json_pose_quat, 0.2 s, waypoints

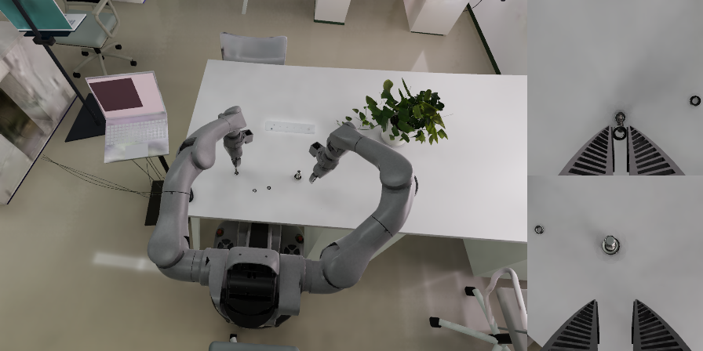R 533 -244 129, 11 8 -99, 65 -76 0, 43. L 602 149 90, 0 0 -100, -80 -60 0, 17. Camera -170 -23 1293, 51 2 -86, 8 -100 3
{"right": {"position": [0.533, -0.244, 0.129], "rotation": [0.021, -0.935, -0.347, -0.065], "gripper": 0.043}, "left": {"position": [0.602, 0.149, 0.090], "rotation": [0.001, 0.895, -0.446, 0.001], "gripper": 0.017}}

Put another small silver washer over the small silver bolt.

{"right": {"position": [0.534, -0.244, 0.128], "rotation": [0.022, -0.935, -0.347, -0.064]}, "left": {"position": [0.601, 0.149, 0.080], "rotation": [0.001, 0.896, -0.444, 0.001], "gripper": 0.013}}
